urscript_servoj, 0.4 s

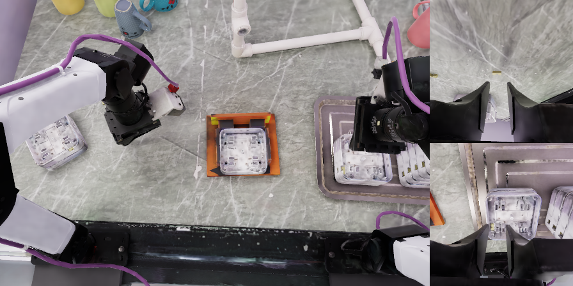R joints 10 66 46 -48 5 12, 218 -274 102, 37 -3 -93, -6 -100 0, 30. L joints -21 98 59 -52 -1 42, 249 234 44, 0 0 -100, -89 -45 -1, 30. Camera -2 7 706, 34 3 -94, 3 -100 -2
servoj([0.1760, 1.1599, 0.7943, -0.8408, 0.0919, 0.2144]) # right
rq_move(165) # right
servoj([-0.3649, 1.7049, 1.0364, -0.9150, -0.0090, 0.7334]) # left
rq_move(165) # left

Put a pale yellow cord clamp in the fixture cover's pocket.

servoj([-0.3623, 1.7366, 1.0253, -0.8971, -0.0303, 0.7503]) # left
rq_move(164) # left
